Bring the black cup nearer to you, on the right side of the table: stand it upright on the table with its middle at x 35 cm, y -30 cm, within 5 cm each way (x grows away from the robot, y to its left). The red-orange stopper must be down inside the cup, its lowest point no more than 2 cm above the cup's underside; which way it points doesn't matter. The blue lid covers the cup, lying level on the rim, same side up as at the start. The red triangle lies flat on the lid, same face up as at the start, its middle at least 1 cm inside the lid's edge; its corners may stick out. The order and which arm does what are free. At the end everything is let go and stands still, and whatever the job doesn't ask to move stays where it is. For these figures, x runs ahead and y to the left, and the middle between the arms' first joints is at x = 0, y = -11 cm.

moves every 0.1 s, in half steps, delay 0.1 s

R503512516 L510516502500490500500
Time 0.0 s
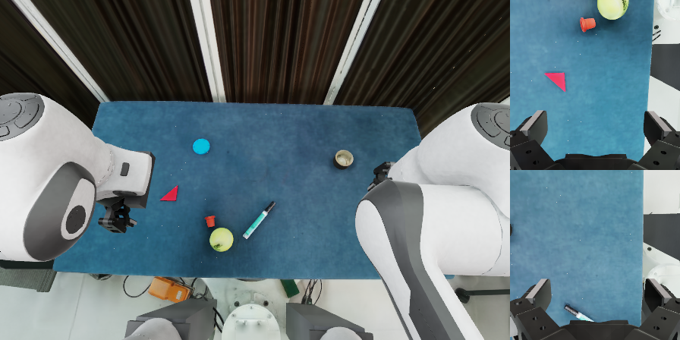C569 R566646282501600497495497400085e560560166 L440647288499600499496499400085e434561170

R506524530 L520534503500480500500
R513554567 L540566507500452500500
R520580600 L557598507500430500500
R529604626 L562612506498412499500
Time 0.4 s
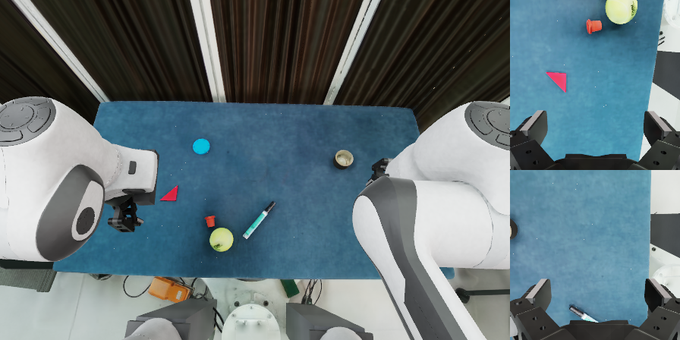C569 R566649287501600499495499400085e560558172 L443651289499600501508501400085e435560172

R535620644497500501500 L558616505498404499500
R539628652 L550610504498400499500
R540632654 L547602505498398499500
R538634653 L545598506499396497500
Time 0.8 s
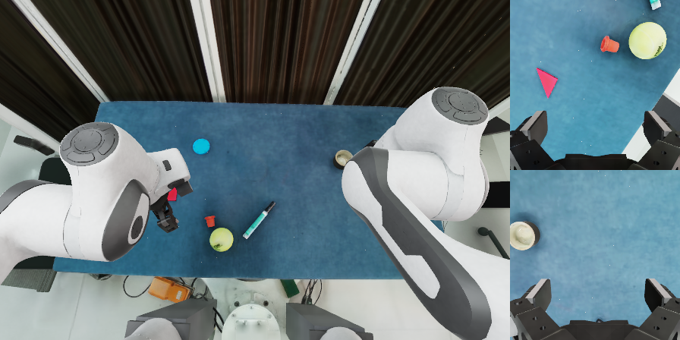C569 R569664305500600501494501400085e562553196 L452666290499600500552501414085e440557179

R536636655497498501500 L545596506499396497500
R533638649 L543598505499396497500
R531640644 L543600505498396499500
R524630622 L545608506498396499500
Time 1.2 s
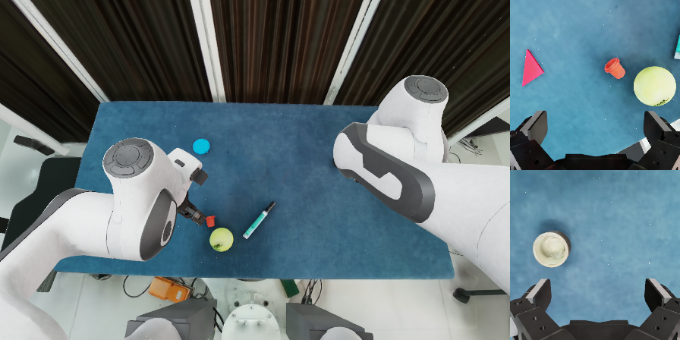C569 R574682325501600500494500400085e564557225 L458678291499600501587501451085e445555190

R521618604 L547616505497394497500
R516598577 L545620504498404495500
R511580556 L544620504498416495500
R508560535 L532606501495440496500
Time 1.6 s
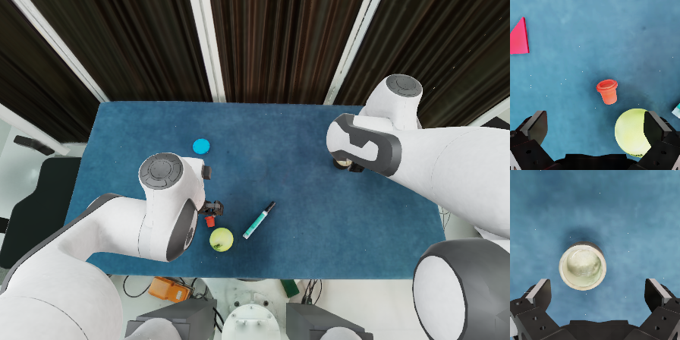C569 R576699338501600499494499400085e565566244 L464693292499600502600502498085e447553205

R505548521 L523592500495462496500
R503536514 L516572502497478497500
R501528509 L513558505497488497500
R502520507 L511544506497494497500
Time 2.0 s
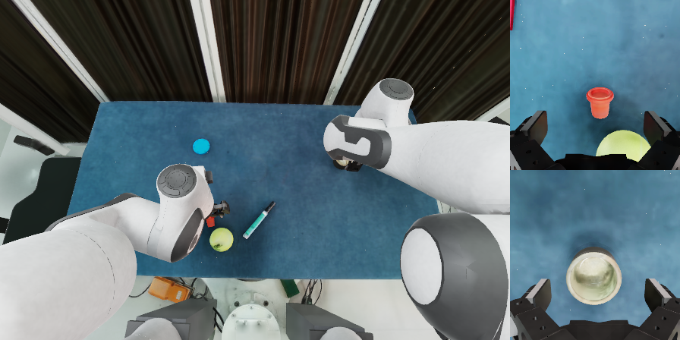C569 R577705341501600499494499400085e566570250 L467705291499600501599501517085e445554221

R502514507 L509534505
R502510505 L507524505
R500508504 L505516504
R500508504 L503512503
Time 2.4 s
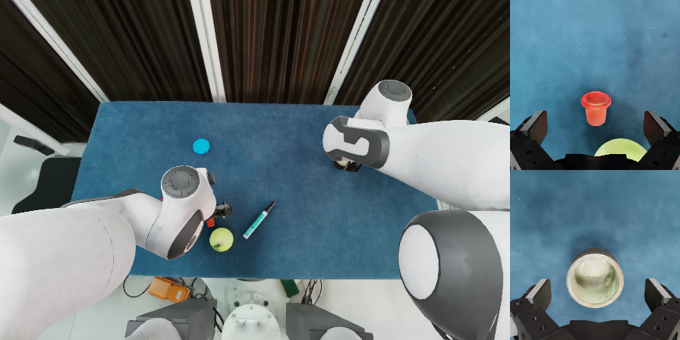C569 R577707341501600499494499400085e566571251 L468709292500600500598500518085e442556228

R500508504 L501508503
R500506504 L499508502
R501506503 L499508502
R501504503 L499508502
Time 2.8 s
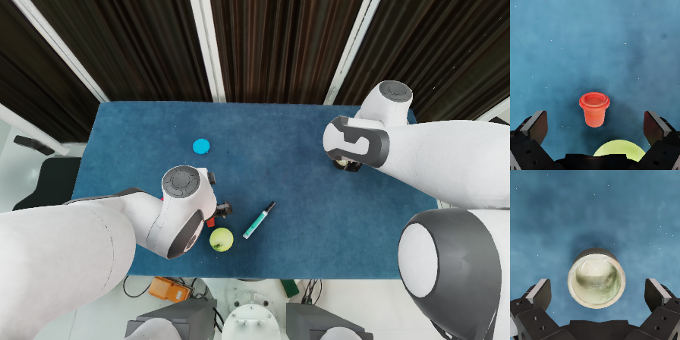C569 R577707342500600499494499400085e566571252 L468709292500600500598500518085e442556229

L500506500
hold
hold
hold
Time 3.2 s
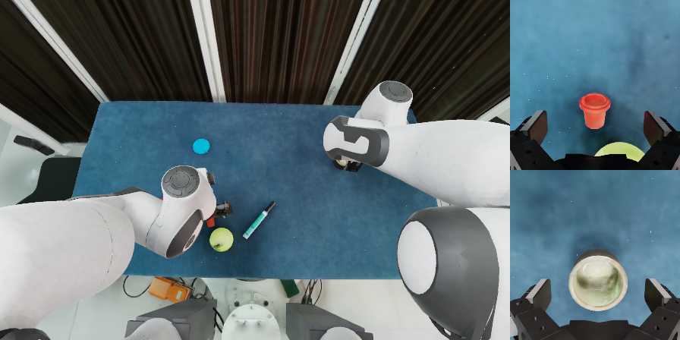C569 R577708342500600499495499400085e566571252 L468710292500600499598500519085e441557230

hold
hold
R498510499 L499510502
R498524499 L499522502
R499534502 L499532502
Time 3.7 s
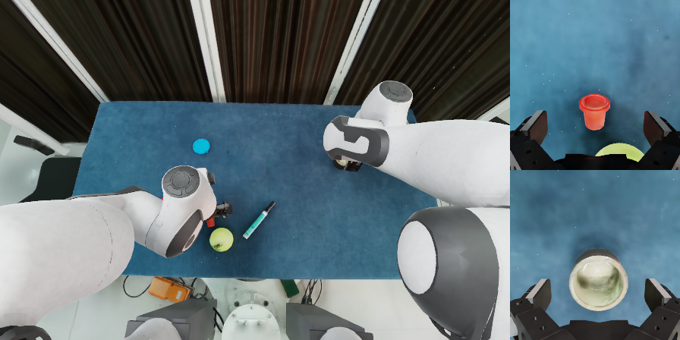C569 R577708342500600499495499400085e566572252 L468710292500600500598500519085e441557231

R499538504 L504536501
R499536504 L509534499
R499528504 L511528500
R499516504 L511518500
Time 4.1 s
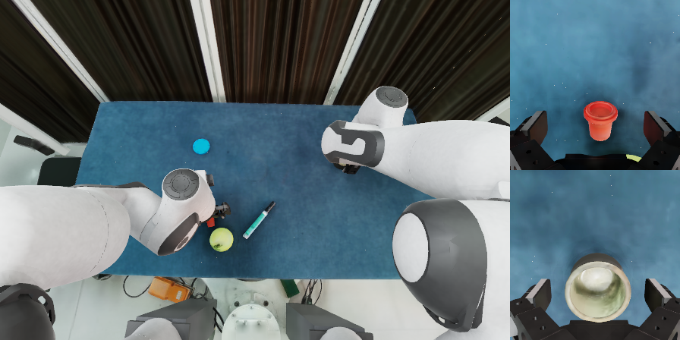C569 R577713342500600499494499400085e566574255 L467715292500600500598500519085e439559237

R497508503 L510510502
R497502503 L508504501
R497500503 L508500501
R497500503502500501460 L506500500502500501460
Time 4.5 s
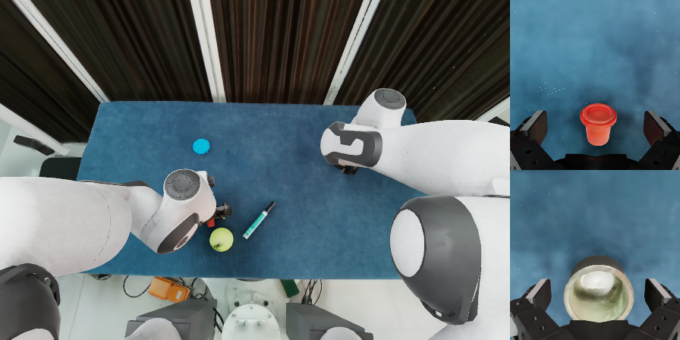C569 R577714342500600499494499400085e566575256 L467717292500600499598500519085e438560240

R497500503502500501460 L506500500502500501460
R497500501502498501460 L504500500502500501460
R498502499500498500460 L504500500500500500460
R498502499500500500460 L502500501500500500460
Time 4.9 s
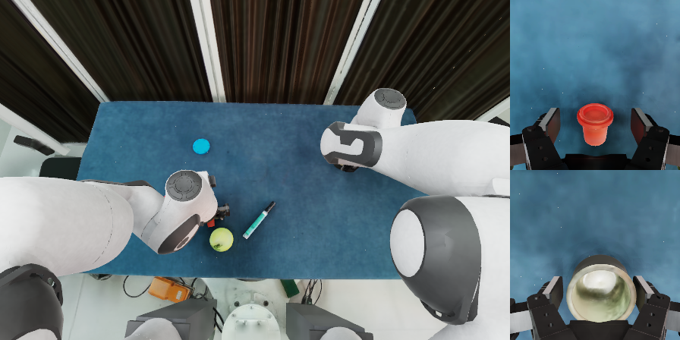C569 R577714343500600500495500400060e566575256 L468717292500600500598500519059e439560240

R499502497500500500460 L500500500500500500460
R499502497500500500460 L498500499500500500460
R499502497500500500460 L498500499500500500464
L500500500500500500470
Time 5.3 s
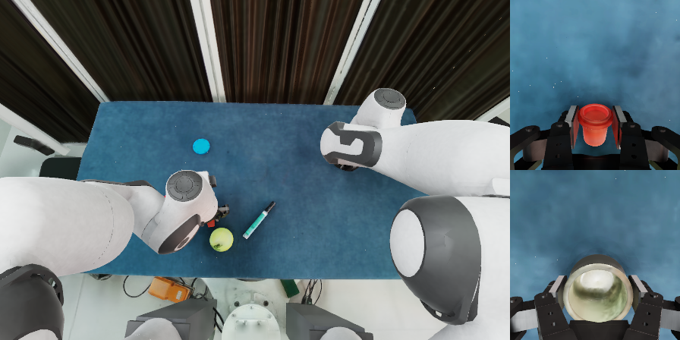C569 R577714343500600500495500400055e566574256 L468717292500600500598500519030e439560240

L500500500500500500470
R499482497 L500500500500500500470
R500462496
R481440465
R463418435
R439416385498498499490
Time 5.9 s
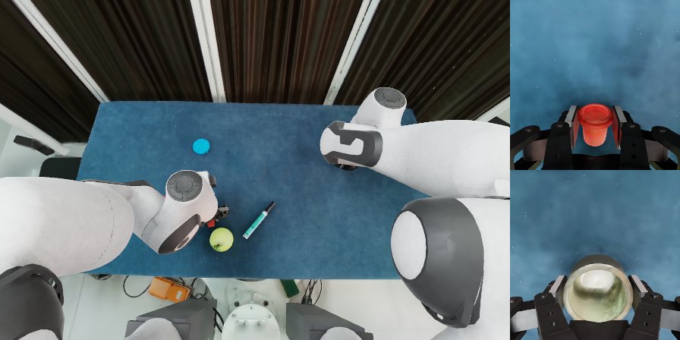C569 R576712342500600501495501400055e566573254 L468717292500600500598500519030e439560240

R419420347
R407438322498498499490
R405452310
R409472312
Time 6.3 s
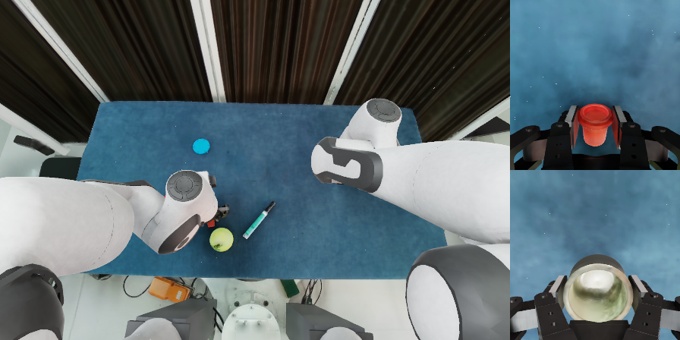C569 R565705326498600499498499400055e563564241 L468717292500600500598500519030e439560240

R415486316503500497490
R429500343
R443510369
R462516409
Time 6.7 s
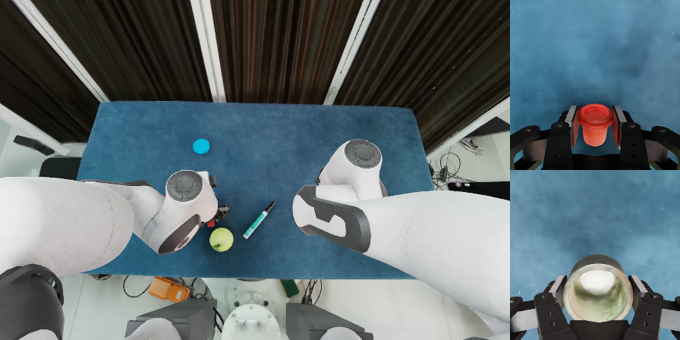C569 R551706302498600499499499400055e559557228 L468717292500600500598500519030e439560240

R477522438
R489522466
R496522483
R498522495
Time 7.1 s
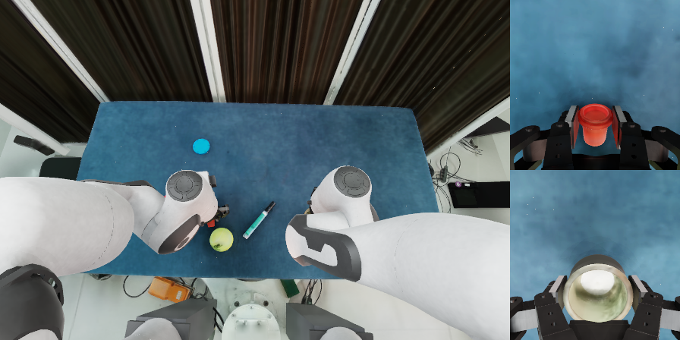C569 R547711292499600500499500400055e558557226 L468717292500600500598500519030e439560240

R498520499
R497514501
R497506501
hold
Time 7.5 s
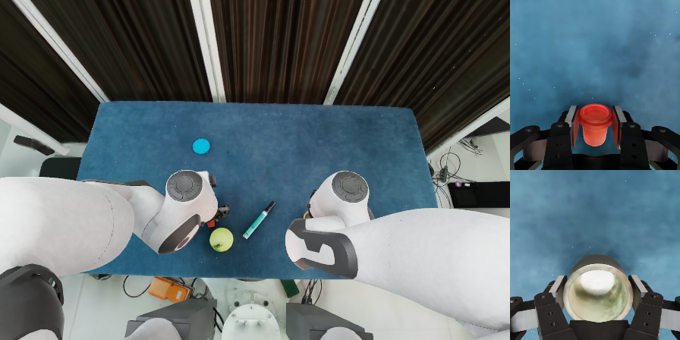C569 R547714291499600500499500400055e558558229 L468717292500600500598500519030e439560240

R499496504
R498496506
R498496506
R499496504
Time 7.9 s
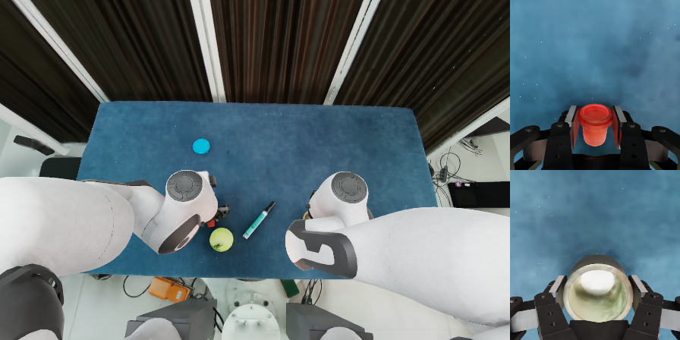C569 R547714291499600500499500400055e558558230 L468717292500600500598500519030e439560240

R500496504
R501496503
R502496501
hold
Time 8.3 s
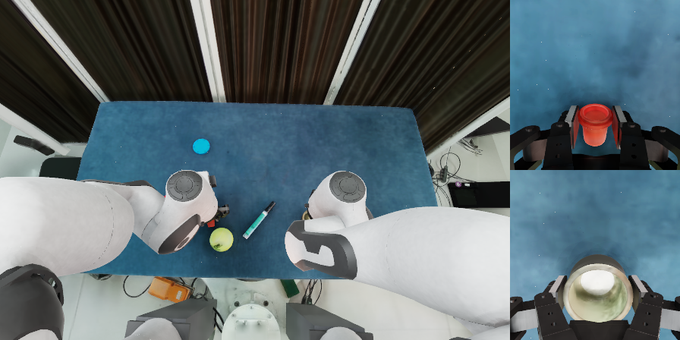C569 R547714292499600501498501400055e557558230 L468717292500600500598500519030e439560240

hold
hold
R501498498498498499530
R501500498498498499530
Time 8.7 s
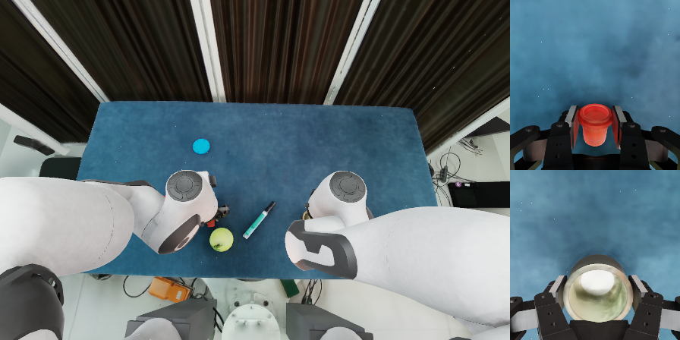C569 R547714292500600501498501400055e557558230 L468717292500600500598500519030e439560240

R501500498498498499530 L509494516
R501500498498500499523 L518490530
R501478498498500499514 L545466557500506500490
R501458498498500499506 L568446575497510501490
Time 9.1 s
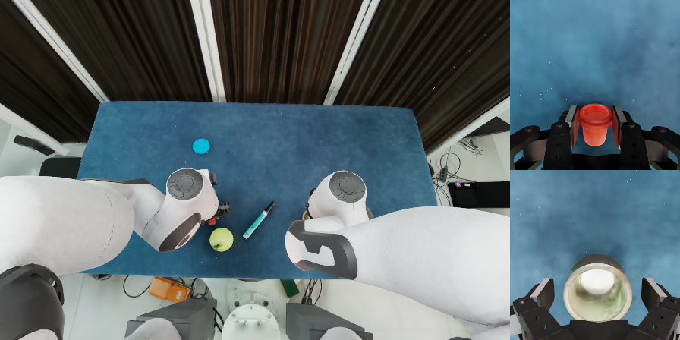C569 R547714292500600501499501400082e558558229 L469716295500600501598499519030e439560240

R513422494 L606430570496524500490
R526394488 L632420558496536500490
R575390473 L653424530497546501490
R618396455 L662430508497552503490
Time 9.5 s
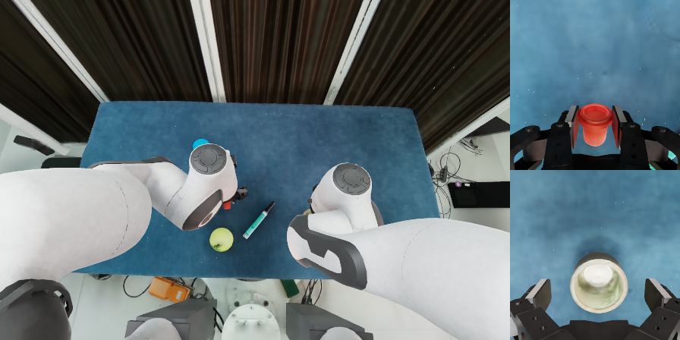C569 R549705292501600499498499400085e559555220 L484707305501600502600499509030e442560239

R657420435 L666442486495556502490
R676442423 L666454475495558502490
R682462419 L667468467493558502490
R678474420 L666480462493558502490
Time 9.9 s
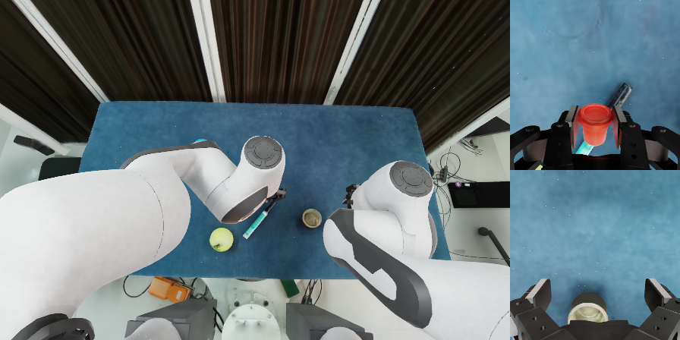C569 R571693287501600500497500400085e563553201 L510697304500600503598500482030e448560238

R657482431 L660494460495556502490
R636488440 L656504461495550502490
R598492456 L632518467495540502490
R568494466 L611526473495532502490
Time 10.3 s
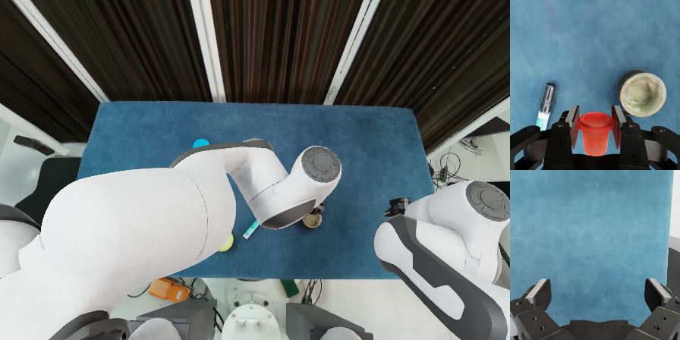C569 R595690277500600500496500400085e565553192 L535695296501600502590500457029e454564243

R538496480 L576538486497520503490
R519496490 L548544497496510505490
R508496495 L523542507498504506490
R506496496 L509538510
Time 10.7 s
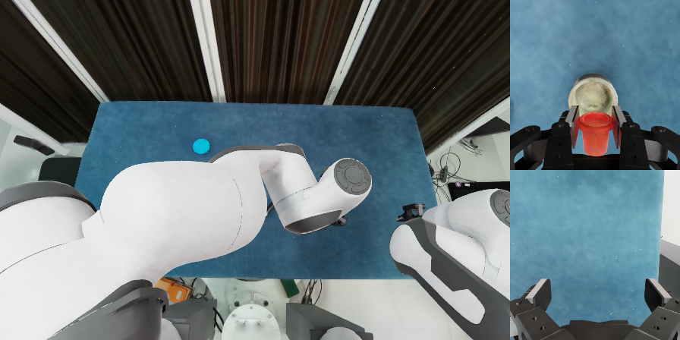C569 R601690275500600501497501400085e566553191 L547700292502600500585499448029e460569249

R506496496 L502528511
R506498496 L502520511
R505498498 L503510510
L505502508
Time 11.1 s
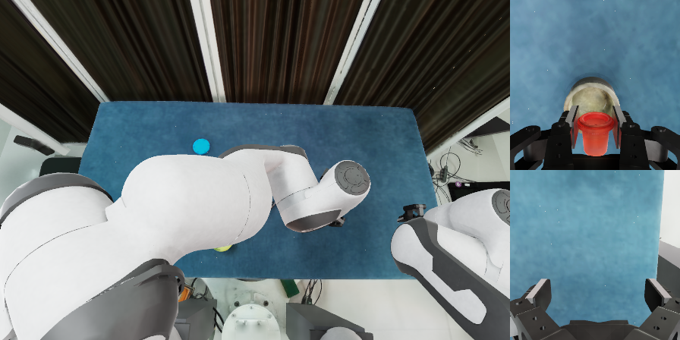C569 R602690274500600500498500400085e565553191 L547705292500600499585499448029e462572252

L505498508
L505496508
L503496508
L502498507
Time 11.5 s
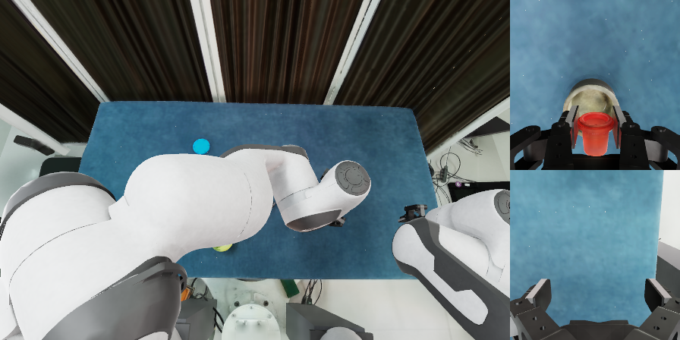C569 R602690274500600500499500400085e565553191 L547706292500600499585500447029e462573253

L500498504
hold
hold
hold
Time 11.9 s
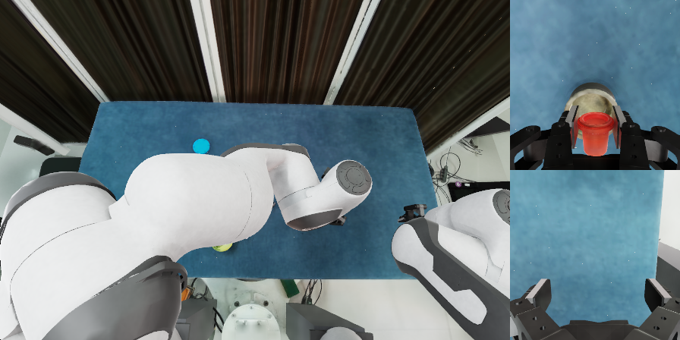C569 R602690274500600500499500400085e565553191 L548705293500600500585500447029e462573253

hold
hold
hold
hold
hold
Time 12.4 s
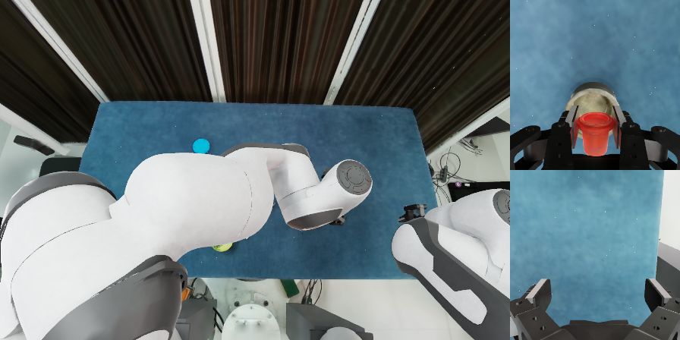C569 R602690274500600500499500400085e565553191 L548705293499600500585501448029e462573253

L503500508
L508500518
L508500518
L506502513
L503510508
L501516503
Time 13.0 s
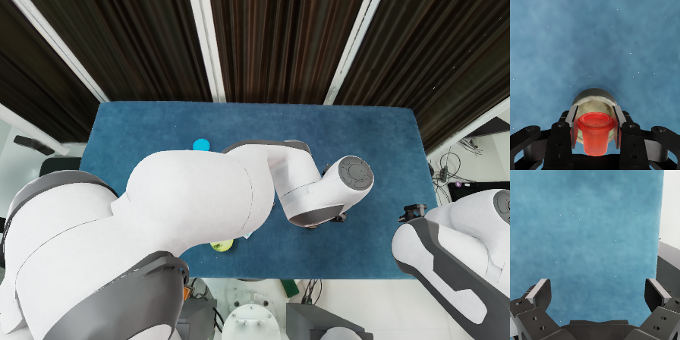C569 R602690274500600500499500400085e565553191 L548705295499600500586501448029e463574254

L502516501
L502516501
L504510501501500498540
L503506503501500498540
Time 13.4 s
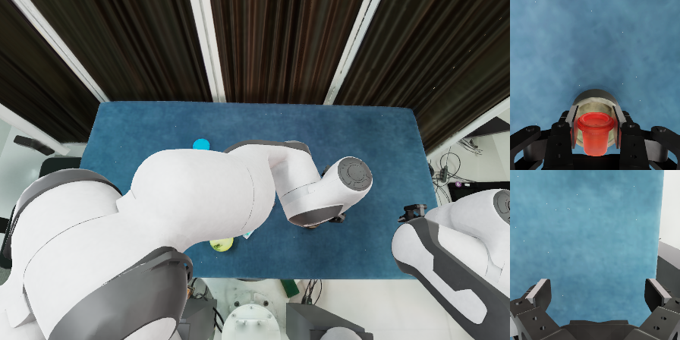C569 R602690274500600500499500400085e565553191 L548707295499600500585501448029e463575255

L505502504501500496540
L505500504501500496540
L503482503501500496539
L503464503501500496531
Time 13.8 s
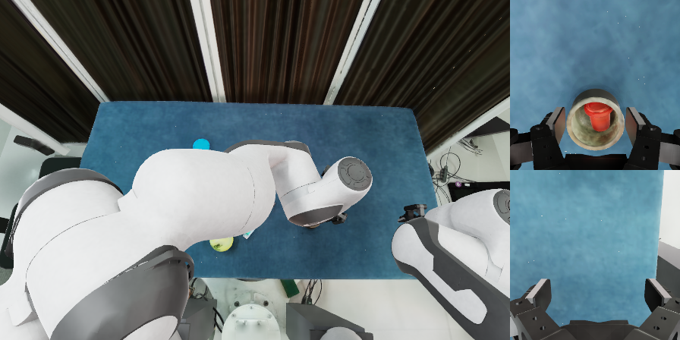C569 R602690274500600500499500400085e565553191 L548707295499600500585501448058e463575255

L470452523501500498522
L438442539501500498513
L392446560498502499505
L357456574
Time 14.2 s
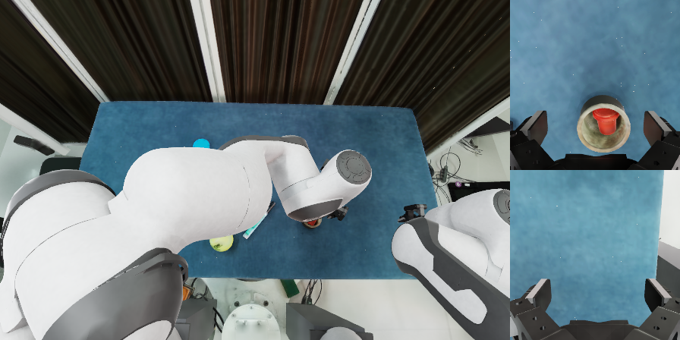C569 R602690274500600500499500400085e565553191 L546703300499600501586501448085e461573254

L334472578
L328484576
L333494574
L340500572
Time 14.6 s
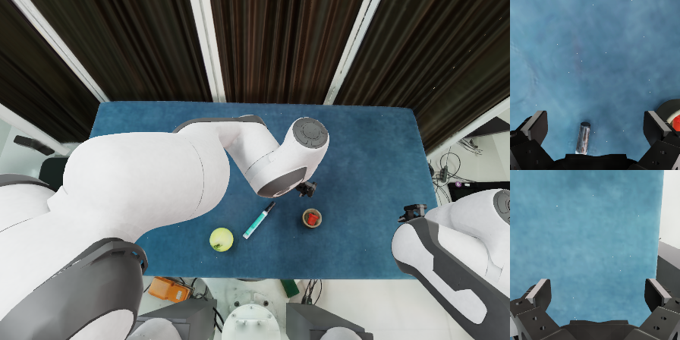C569 R602690274500600500499500400085e565553191 L524700316498600501586502449084e452569253

L346504572
L351508572498502493500
L354510575500502494500
L356514576500504494500
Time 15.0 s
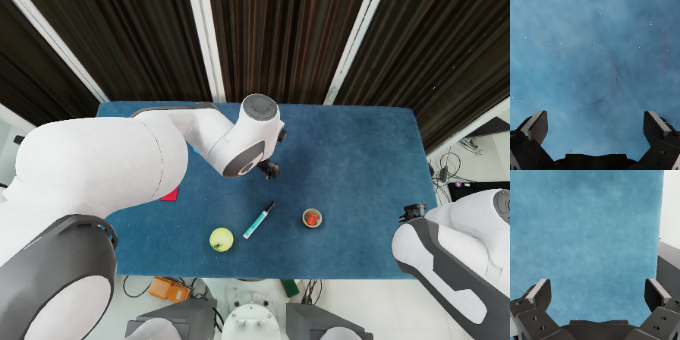C569 R602690274500600500499500400085e565553191 L500702330497600500586503449084e444569254

L361522580498504493500
L366528584498504493500
L374538589499504491500
L381546590499502491500
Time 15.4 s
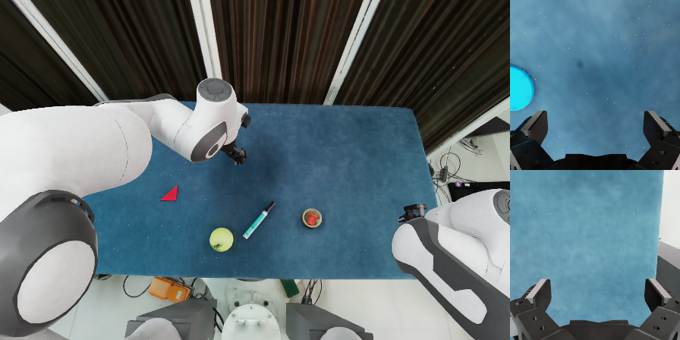C569 R602690274500600500499500400085e565553191 L476704342496600500586504449084e437571257

L402550578499504491500
L421550568499504491500
L448548553499504491500
L467544543501504492500
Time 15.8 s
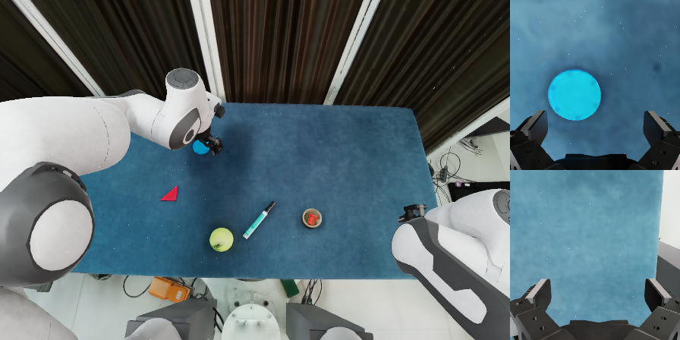C569 R602690274500600500499500400085e565553191 L459711352497600499586503449084e432577263

L487540529503504493500
L497536520503504493500
L501530513502504494500
L503524510501504496500
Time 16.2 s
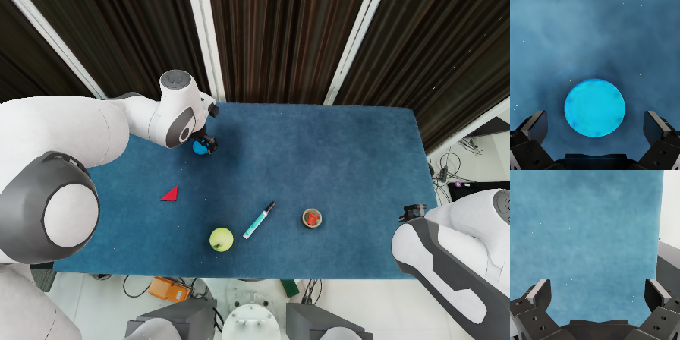C569 R602690274500600500499500400085e565553191 L455717355498600499586501449084e430581268

L500514511503506497500
L500506511503506497500
L500502511505506498500
L501500509505504498500
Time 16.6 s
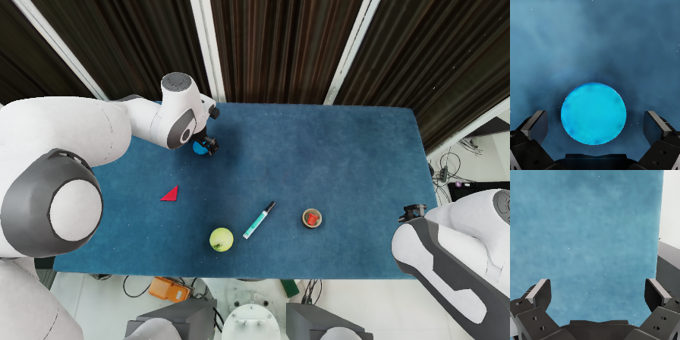C569 R602690274500600500499500400085e565553191 L456719355499600498586500449084e429583269

L499500508503504497500
L500500506503504497500
L498500506
hold
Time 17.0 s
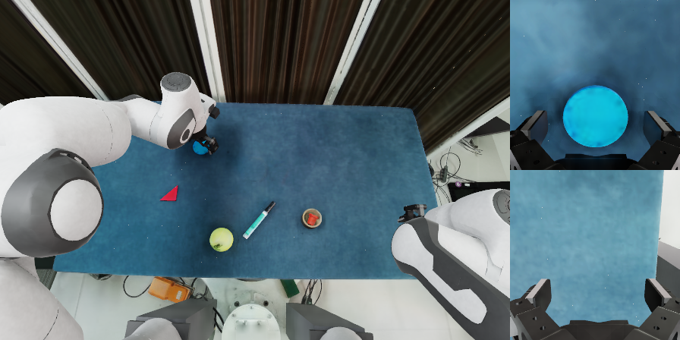C569 R602690274500600500499500400085e565553191 L456719356499600499586500448084e429583269

hold
hold
L503500497
L503500497
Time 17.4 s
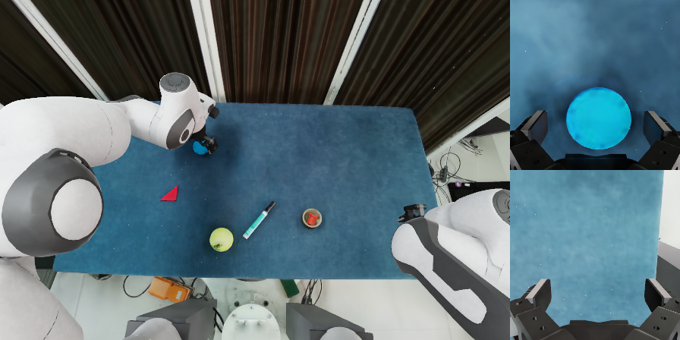C569 R602690274500600500499500400085e565553191 L455719357499600500585500447084e429583269

L503498497
L503498497
hold
hold
L503496497
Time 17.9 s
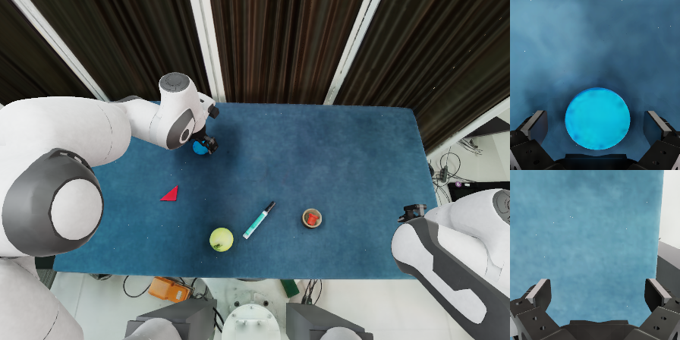C569 R602690274500600500499500400085e565553191 L455719357500600500585500448084e429583269

L503492497
L503494497
L501496496
L501496496
L501496496
L501496496
L501496496
L501496496500500500460
L501496496499500502460
L499496497499500502460
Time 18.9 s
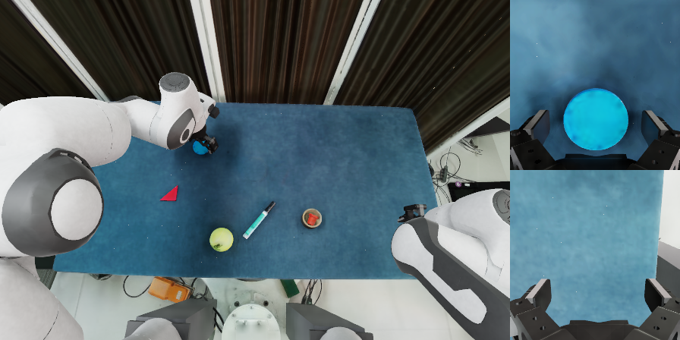C569 R602690274500600500499500400085e565553191 L456719357500600500585499448076e429583269

L499496497499500502460
L499496497499500502460
L497496497499500502460
L497498497499500502460
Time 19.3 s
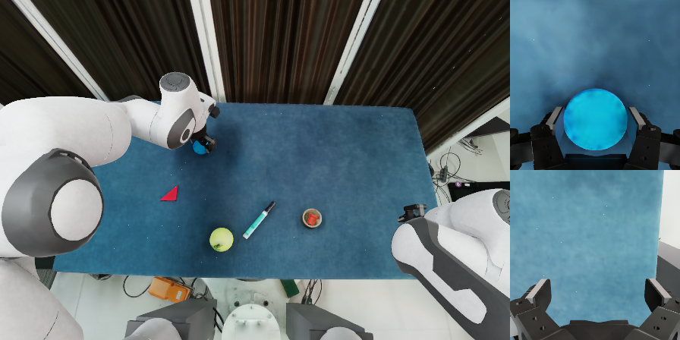C569 R602690274500600500499500400085e565553191 L456719357500600500585500448054e429583269

L497498497499500502460
L497498497
hold
hold
hold
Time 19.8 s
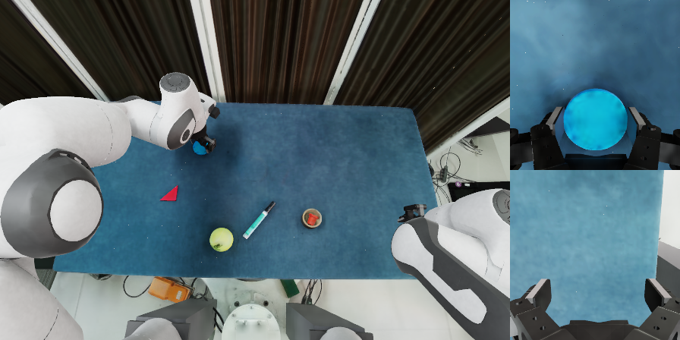C569 R602690274500600500499500400085e565553191 L456719356500600500585500447054e430583269

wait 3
L499482502
L500464500
L531444480
L560430459501502498490
L602430427499504497490
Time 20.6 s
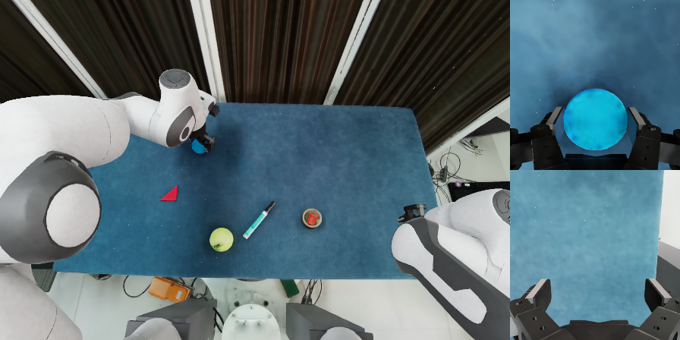C569 R602690274500600500499500400085e565553191 L457714356499600500585501447054e431580267

L630436406499506497490
L642446391498506499490
L644456385500506500490
L641464387500506500490
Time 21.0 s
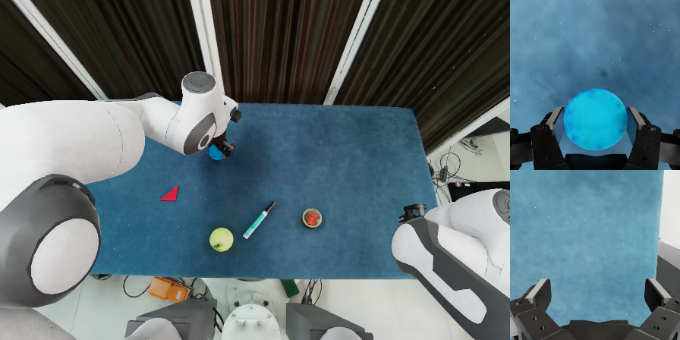C569 R602690274500600500499500400085e565553191 L476706344499600500582500443054e437572259

L638468390501506498490
L637472393501506498490
L638476396501506496490
L639480399501506496490
